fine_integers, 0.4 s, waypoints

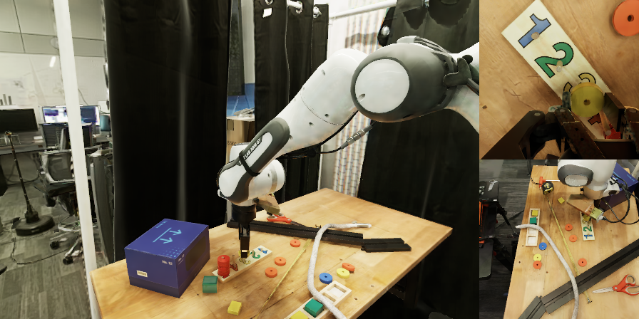R 671 -42 53, 0 1 -100, -74 68 1, 35. Camera 143 480 537, 70 -67 -24, -70 -71 -2
67135,-4217,5284,12635,-28753,-112,3518

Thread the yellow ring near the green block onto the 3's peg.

67302,-4289,5294,12629,-28790,-108,2805
